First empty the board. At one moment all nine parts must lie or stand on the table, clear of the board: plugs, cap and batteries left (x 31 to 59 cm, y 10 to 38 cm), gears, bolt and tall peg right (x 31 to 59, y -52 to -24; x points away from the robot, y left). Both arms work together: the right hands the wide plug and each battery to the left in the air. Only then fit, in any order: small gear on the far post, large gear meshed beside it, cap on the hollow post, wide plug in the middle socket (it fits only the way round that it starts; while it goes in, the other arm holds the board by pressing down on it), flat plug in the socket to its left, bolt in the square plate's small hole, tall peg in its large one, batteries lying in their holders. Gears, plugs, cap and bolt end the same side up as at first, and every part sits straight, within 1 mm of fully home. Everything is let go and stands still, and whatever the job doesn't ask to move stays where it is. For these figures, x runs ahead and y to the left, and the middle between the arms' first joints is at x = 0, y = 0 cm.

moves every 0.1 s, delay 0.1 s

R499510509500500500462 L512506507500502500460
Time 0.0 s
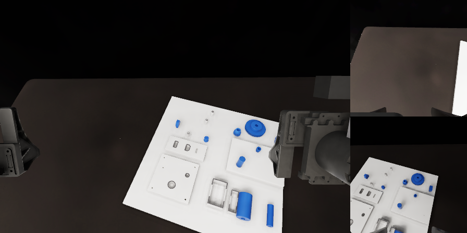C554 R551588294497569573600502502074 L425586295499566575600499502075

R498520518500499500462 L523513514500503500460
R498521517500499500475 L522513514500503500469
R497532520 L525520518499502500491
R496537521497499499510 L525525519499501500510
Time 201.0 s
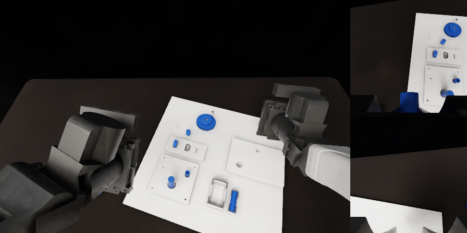C554 R569631340510556582599501487043 L472611297514575564598500478029

R538475503508506497493 L529501497498499500490
R538478504508505497493 L529501498
R543480503508506497500 L535501499498499500490
R536481504507505497500 L528501497
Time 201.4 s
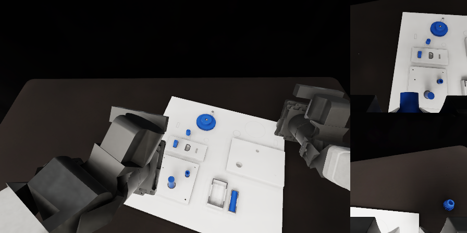C554 R581630339517554582598501479035 L484612296516576563597500475029

R535487504506505497500 L528502496498499500490
R532492505506504497500 L529501497498499501490
R535496505506505497500 L537501498498499501490
R528492506505503497500 L529502497
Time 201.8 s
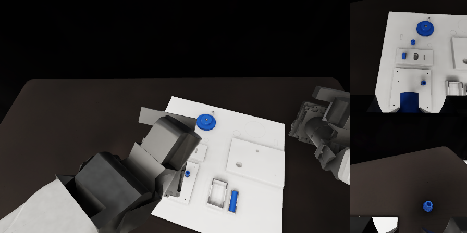C554 R591631338523553582596502472036 L495612295518577561596500473029

R525489506506503496500 L528503495498499500490
R519486508506502496500 L527503496497499501490
R519486509507502496500 L535502498497500501490
R516487509506501496500 L528502497
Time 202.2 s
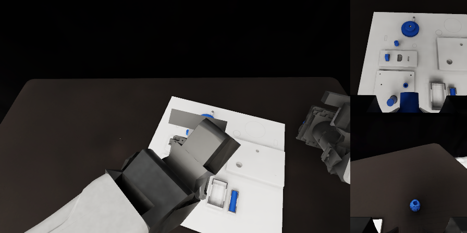C554 R597634337527552581595502468036 L507613294519578559595499470029

R514486508505501496500 L528505494497500501490
R510483508505500496500 L527507494497500502490
R507481509505499496500 L528506498
R506481509505499496500 L524513497498500501490
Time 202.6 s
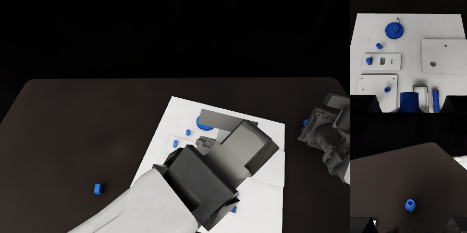C554 R600635337528552581594502466036 L519614293521579557595498467029

R506481509505499497500 L514518496
R506482509505500497500 L507518499498498502490
R505483508505500498500 L503518501
R503488504503500498500 L502515503
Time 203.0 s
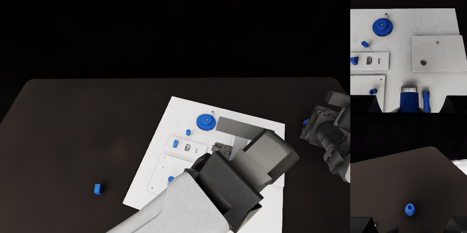C554 R601633339529550582594501467036 L524619292521581555594499466029

R501493501 L501512502
R500496500 L501513503
R500496500 L501515502
R500496500 L501514502
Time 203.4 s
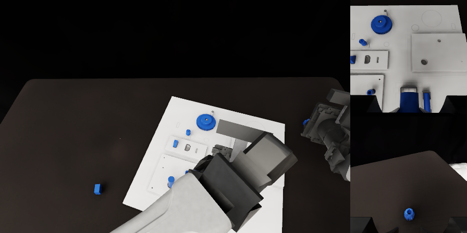C554 R601632339529548583594500467036 L525621292520581555594499467029

R500496500 L501514502
R500497500 L501515503
R500497499 L500515502
R500497499 L500512502
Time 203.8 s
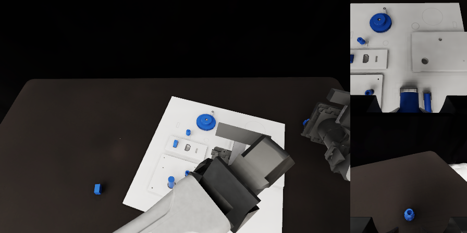C554 R601631340529548583594500467036 L525623292520581555594499467029

R500498499 L501509502
R500498499 L501508502
L501508502
R499501499 L500508502
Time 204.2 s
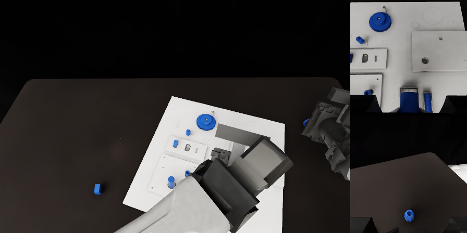C554 R601630340529547583594500467036 L525624292520581555594499467029

R499502499 L500508501
R499502499 L499506501
R499502499 L500502501
hold
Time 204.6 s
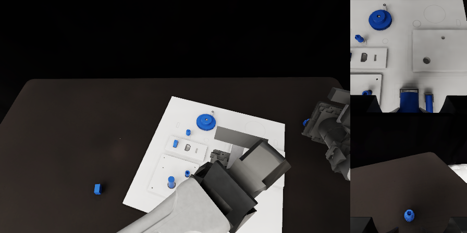C554 R601630339529547583594500467036 L525626292519581555595499468029

L500498501
hold
hold
R503502508 L500502500
R507504517 L500505500
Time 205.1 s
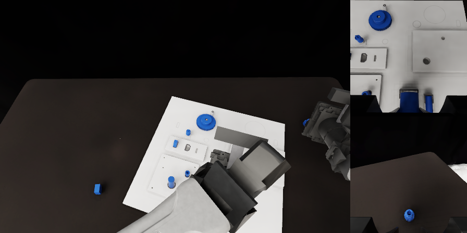C554 R601630339529548583594500467036 L525626292519581555595499468029

R510506525 L499508500
R510516526 L499511500
R506528513496500502500 L500508500
R502538503493500503500 L500508501
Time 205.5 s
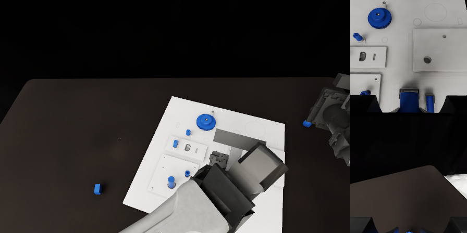C554 R604624348530542586594500467036 L525628292519581555595499468029

R501539500493500503500 L501508501
R501537500495500502500 L500509502
R501535501496500502500 L500508503
R501529500497500502500 L501507505
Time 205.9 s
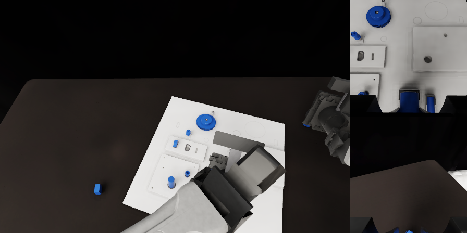C554 R604630348530545584594500467036 L525630292520581556595499468029

R501524500 L500507506
R501520501 L499507504503501500490
R501518501 L499505502507501498490
R501518501 L498504500510501497490
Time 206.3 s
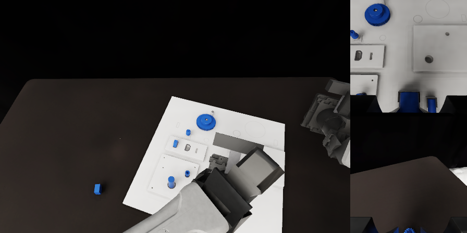C554 R604632348529547584594500467036 L525633293519580556595500468029

R501518501 L497502500512500496490
R501517500 L497502500512501497490
R501512500 L496503499512501498490
R501503501 L496503499507501499490
